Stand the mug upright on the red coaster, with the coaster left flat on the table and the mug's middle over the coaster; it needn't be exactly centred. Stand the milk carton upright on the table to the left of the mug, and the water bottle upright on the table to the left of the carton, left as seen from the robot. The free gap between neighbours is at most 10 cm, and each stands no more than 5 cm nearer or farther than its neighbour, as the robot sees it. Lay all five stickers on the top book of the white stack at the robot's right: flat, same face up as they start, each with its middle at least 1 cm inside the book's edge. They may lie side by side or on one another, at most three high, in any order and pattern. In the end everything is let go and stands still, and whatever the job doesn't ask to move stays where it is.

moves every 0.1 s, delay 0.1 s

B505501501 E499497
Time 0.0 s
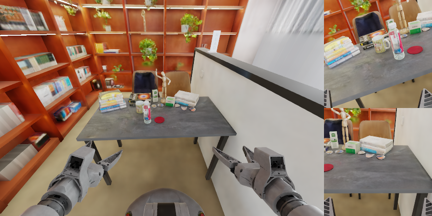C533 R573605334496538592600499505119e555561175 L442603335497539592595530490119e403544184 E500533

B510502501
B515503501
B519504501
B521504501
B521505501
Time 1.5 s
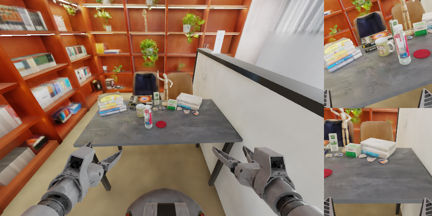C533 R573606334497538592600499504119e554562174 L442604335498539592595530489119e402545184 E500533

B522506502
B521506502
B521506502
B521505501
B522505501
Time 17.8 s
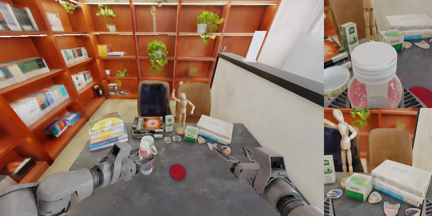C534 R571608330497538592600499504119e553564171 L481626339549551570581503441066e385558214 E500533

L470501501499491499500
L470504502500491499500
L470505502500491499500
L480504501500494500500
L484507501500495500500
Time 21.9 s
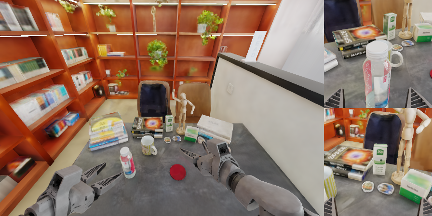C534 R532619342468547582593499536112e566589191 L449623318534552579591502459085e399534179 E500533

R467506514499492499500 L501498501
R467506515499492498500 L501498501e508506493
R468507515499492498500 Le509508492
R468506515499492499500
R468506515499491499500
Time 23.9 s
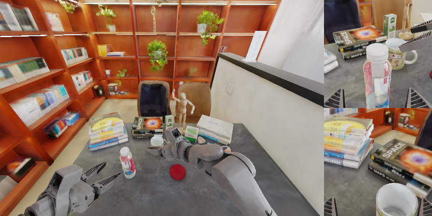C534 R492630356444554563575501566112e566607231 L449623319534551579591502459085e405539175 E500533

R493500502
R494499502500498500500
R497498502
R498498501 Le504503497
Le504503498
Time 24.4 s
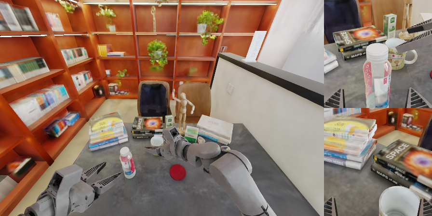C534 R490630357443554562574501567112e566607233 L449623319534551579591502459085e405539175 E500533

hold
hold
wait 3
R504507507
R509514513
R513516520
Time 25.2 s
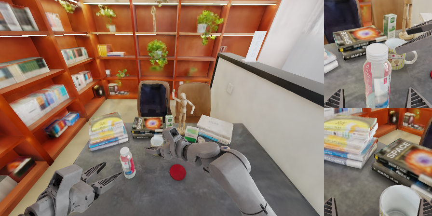C534 R491633359443555561573501568112e567607234 L449623319534551579591502459085e406540174 E500533

R511516521
R507509515
R503507513
R500509514
R500509515
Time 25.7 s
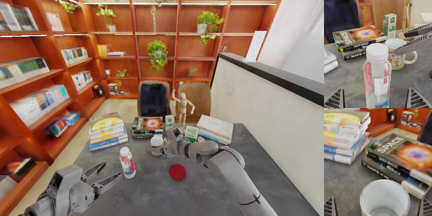C534 R494640366443555561574501568112e568607238 L449623319534551579591502459085e406540174 E500533

R499503510
R496502507
R494502506
R495502507
R496501507
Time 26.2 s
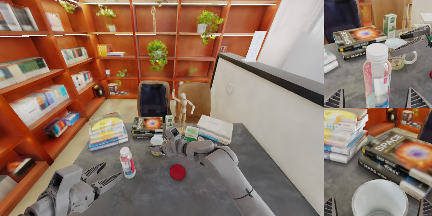C534 R492642369443555561573501568112e567607240 L449623319534551579591502459085e406540174 E500533

R497501507
R498501506
R498501506
R498501506
R499500506
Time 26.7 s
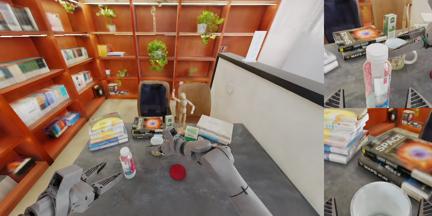C534 R490644371442555561573502568112e566607242 L449623319534551579591502459085e406540174 E500533

R501499505
R501498503
R501498503
R501498503
R501498503
R501498501
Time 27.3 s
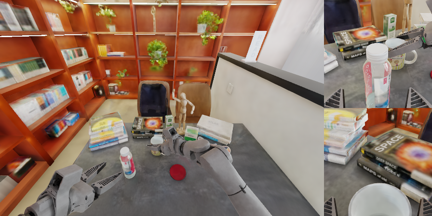C534 R490644371443554561573501568112e565607242 L449623319534551579591502459085e406540174 E500533

hold
hold
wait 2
R500500500500501500493
R500501500500501500493
R499502498499500500486
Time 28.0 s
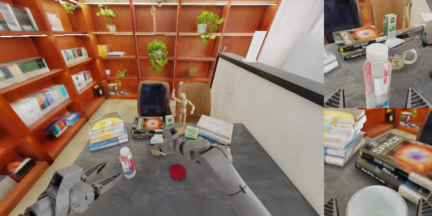C534 R491643372443554562574501567105e565607242 L449623319534551579591502459085e406540174 E500533

R500502499499500500486
R500501499499500500486
R499500500500500500486
R499499500500500500486
R499499500500500500486
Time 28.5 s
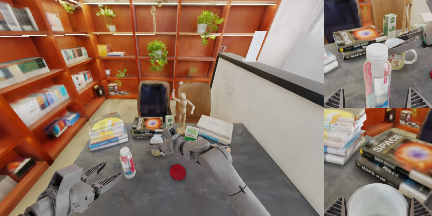C534 R491644372443555562574501567087e565607242 L449623319534551579591502459085e406540174 E500533

R500499501500500500493
R500499501500500500493
R500499501500500500493
hold
hold
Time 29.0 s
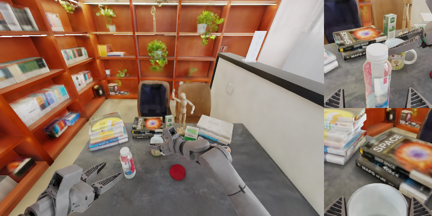C534 R491644372443555562574501567087e565607242 L449623319534551579591502459085e406540174 E500533

hold
R502486497
R505473494
R513471488501501501490
R519477482
R521488473500501501490
R522492470500501500490
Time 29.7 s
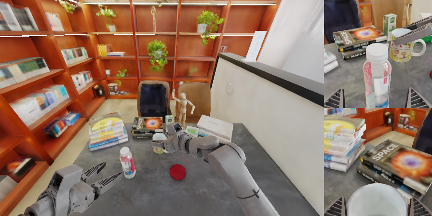C534 R496632367444553563575501566087e567607239 L449623319534551579591502459085e406540174 E500533

R523497468500502500490
R523499468
R523502468500501501490
R522504468
R521508467500501501490
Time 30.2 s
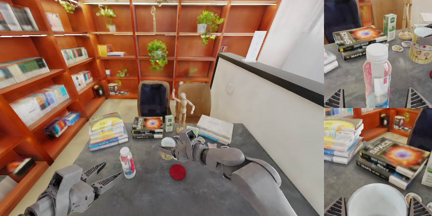C534 R509630352445552566577500564087e575603220 L449623319534551579591502459085e406540174 E500533

R521510468
R512509478
R509511481499501501490
R511510483
R513513482
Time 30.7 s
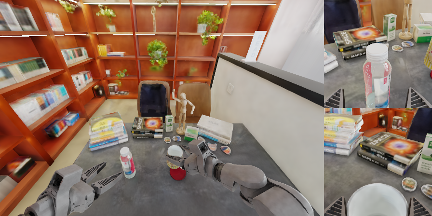C534 R517633343446551567578501562087e578597206 L449623319534551579591502459085e406540174 E500533

R507509488
R503511492
R502512495
R503512495
R503510496
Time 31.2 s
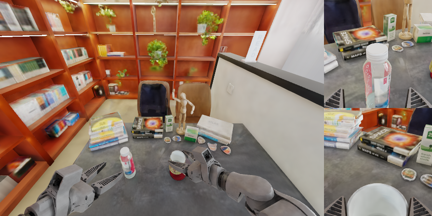C534 R519638339446551567578502563087e579594200 L449623319534551579591502459085e406540174 E500533

R504508497500501500490
R504507497
R504507498
R504507499
R504507499
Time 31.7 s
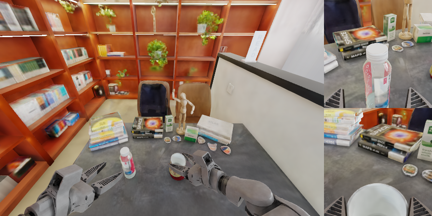C534 R519641338446551567578502562087e579593198 L449623319534551579591502459085e406540174 E500533

R503505499
R503503499
R502502499
R502502499
R502501500
R502501500
R502501500
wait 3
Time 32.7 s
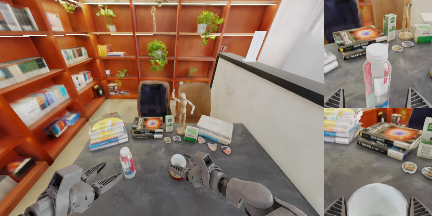C534 R520642338446551567578502562087e579593198 L449623319534551579591502459085e406540174 E500533

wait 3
R500500500500500500518
R500500500500500500518
R500500500500500500514
hold
hold
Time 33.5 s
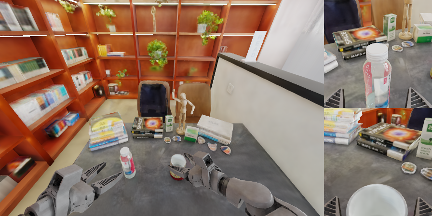C534 R520642338446551567578501562103e579592197 L449623319534551579591502459085e406540174 E500533

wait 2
R508492491
R515483484
R512475489500502501500
R509472500500504501500
R506473514500505501500
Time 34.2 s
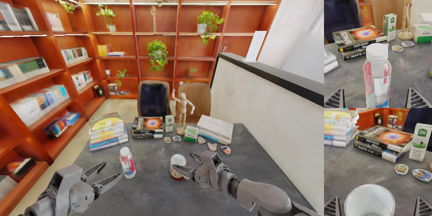C534 R527633336449551569581500559103e579591196 L449623319534551579591502459085e406540174 E500533

R503475524500505501500
R499476532501506501500
R496478535501506501500
R494483538501506500500
R492486539501506500500
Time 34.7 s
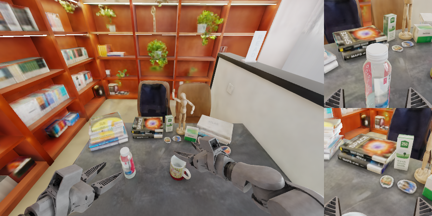C534 R527625349456551574587501550103e573599207 L449623319534551579591502459085e406540174 E500533

R491491540501505500500
R491494540501505501500
R490495539501506501500
R489495539501506500500
R489494539501505500500
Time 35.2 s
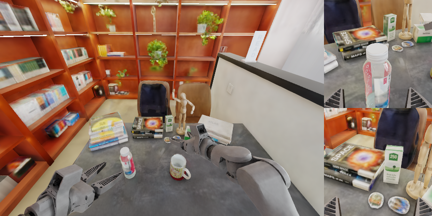C534 R523624367464551578591501541103e563605226 L449623319534551579591502459085e406540174 E500533

R490494539501505501500
R490494539501505501500
R490495538501505500500
R490494538501506500500
R490494538501506501500
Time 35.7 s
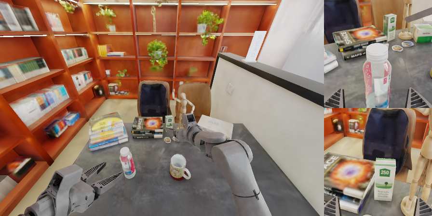C534 R520624383472551581595501532103e553607240 L449623319534551579591502459085e406540174 E500533

R492494524
R493493522501502500500
R493494523501503500500
R492493524
R494494515
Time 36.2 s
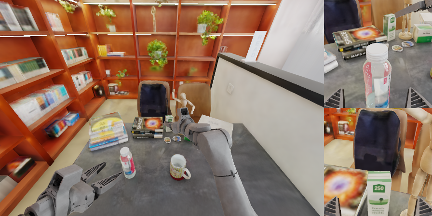C534 R517623396477551583597501526103e545604250 L449623319534551579591502459085e406540174 E500533

R496494513501501500500
R497495513501502500500
R496495513
R495495511501501500500
R496495510
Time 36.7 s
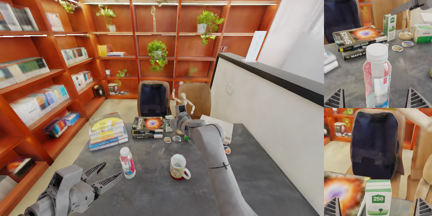C534 R516623401480550584597501523103e542603254 L449623319534551579591502459085e406540174 E500533

R495495508500501500500
R496496508
R496496507
R497496507501500500500
R497496506
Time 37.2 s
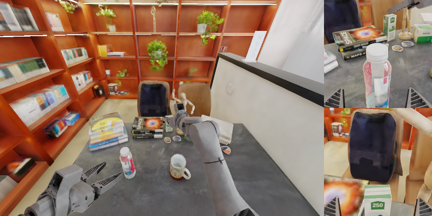C534 R515623404481551584598501522103e540602257 L449623319534551579591502459085e406540174 E500533

R498496504
R498496502
R499497502
R499497502e504501503
R499497502
R498497501
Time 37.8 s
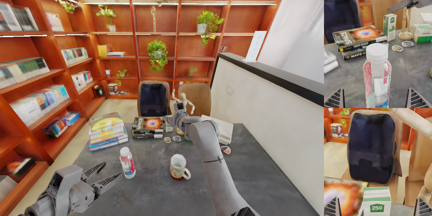C534 R516622405482550585598501521103e540602258 L449623319534551579591502459085e406540174 E500533

R497498500
R498499500
hold
hold
hold
